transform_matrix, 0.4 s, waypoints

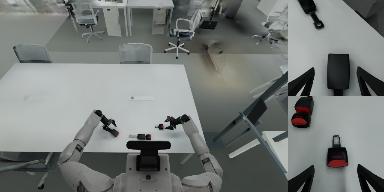R 571 -205 75, 5 76 -65, 100 -6 1, 71. L 525 304 70, -44 -63 -64, -82 57 1, 71. Camera -43 25 1311, 62 -1 -79, 0 -100 1
right matrix: 0.033 0.998 0.051 0.571 0.652 -0.060 0.755 -0.205 0.757 0.008 -0.653 0.075; gripper: 0.071
left matrix: -0.358 -0.823 -0.441 0.525 -0.530 0.568 -0.630 0.304 0.769 0.008 -0.639 0.070; gripper: 0.071

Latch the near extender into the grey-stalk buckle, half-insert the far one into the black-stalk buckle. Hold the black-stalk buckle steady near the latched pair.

right matrix: 0.032 0.999 0.041 0.574 0.647 -0.052 0.760 -0.201 0.761 0.002 -0.648 0.067; gripper: 0.072
left matrix: -0.381 -0.809 -0.448 0.533 -0.520 0.588 -0.619 0.321 0.764 -0.003 -0.645 0.065; gripper: 0.072
